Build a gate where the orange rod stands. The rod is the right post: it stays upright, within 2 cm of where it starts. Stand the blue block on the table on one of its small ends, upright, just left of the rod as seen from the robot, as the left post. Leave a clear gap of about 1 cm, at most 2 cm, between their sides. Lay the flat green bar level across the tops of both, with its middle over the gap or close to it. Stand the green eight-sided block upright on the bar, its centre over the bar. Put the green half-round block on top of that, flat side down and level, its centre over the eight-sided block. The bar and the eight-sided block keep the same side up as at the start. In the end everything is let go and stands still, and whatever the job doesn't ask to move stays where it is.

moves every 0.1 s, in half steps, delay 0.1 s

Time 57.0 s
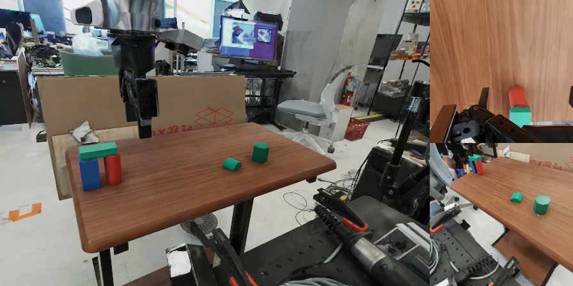C524 R470546358502600501551500414089e553417302

R562494520497492505500
R575494527497492505500
R557494521497492505500
R562494526497494505500
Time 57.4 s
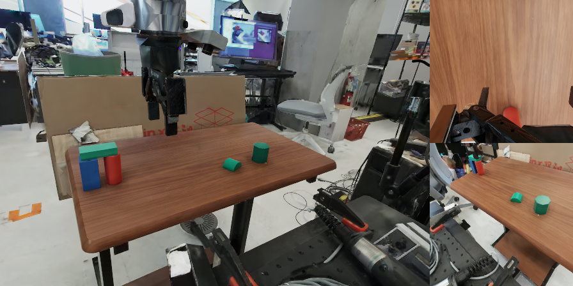C524 R480546362502600501552499415089e558415301

R564496528498492507500
R574498534498492507500
R558498527498494507500
R561500530497494505500
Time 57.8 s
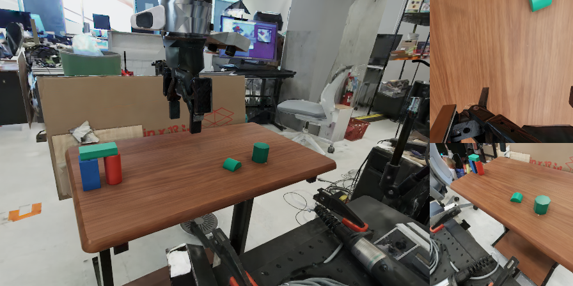C524 R491546366502600500554499416089e561413300

R565500532499494504500
R575502537499492506500
R557500529499494506500
R559502531499494506500
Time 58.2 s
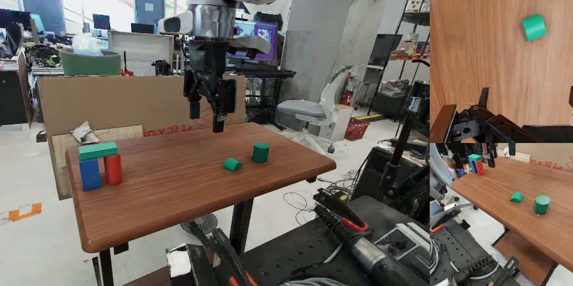C524 R501546370502600500555499417089e565412300

R563502532499492506500
R573504538499492506500
R557502529499494506500
R559506531499494506500
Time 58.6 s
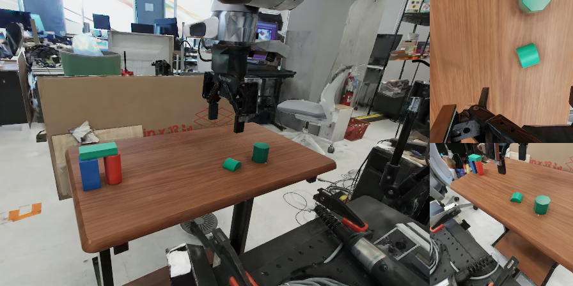C524 R512547375502600500557499418089e568411300

R559510533499494506500
R569514539499492506500
R555510532499494506500
R549516531499494506500
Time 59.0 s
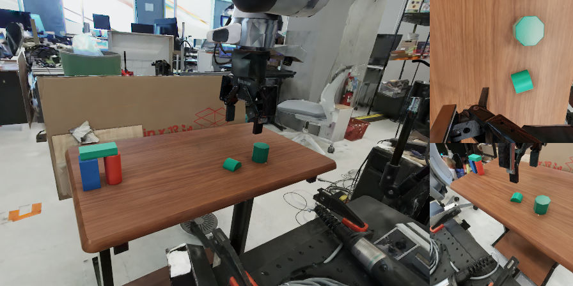C524 R522549379502600500558498418089e570411301

R540518527499494506500
R535522526499494506500
R531524527499494506500
R527524526499494506500
